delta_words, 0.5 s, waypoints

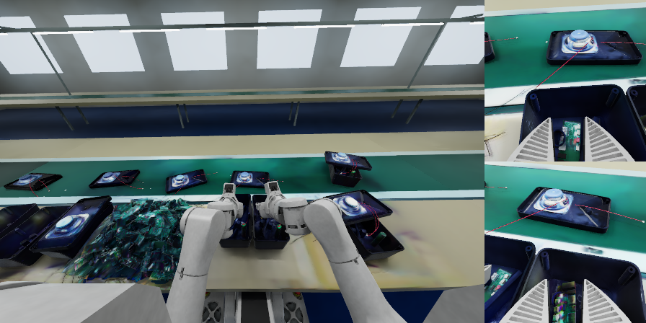R 89 572 473, -13 72 69, 98 0 18, 42. L -50 574 476, 5 70 71, 100 0 -6, 39. Base. Camera 654, -1 56 83, 100 2 0

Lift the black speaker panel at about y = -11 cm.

R right 23 up 70 away 7 tipaway 10 ccw 4 tipleft 2 open 13 L left 1 up 56 away 39 tipaway 6 cw 2 open 42 B500500500
